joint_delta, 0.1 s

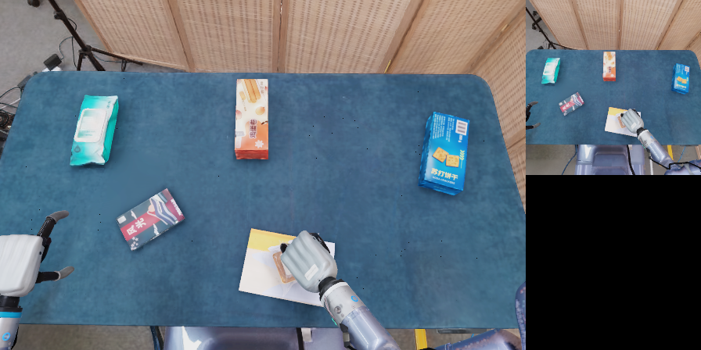R joints 54 -81 1 -126 -36 69 -93, 329 -123 86, 1 -4 -100, 62 78 -3, 58, tips -30 83 127, -46 132 146, -40 75 88, -58 70 83, -71 71 70. L joints -6 -74 -4 -90 85 85 8, 345 383 144, 47 -39 -80, 87 1 50, 105, tips 6 67 140, 16 161 144, 25 77 92, 37 78 76, 51 81 62. Camera 221 -24 843, 37 0 -93, 2 -100 0

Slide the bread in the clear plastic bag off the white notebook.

R462551444534325413562506t500500500i500500500
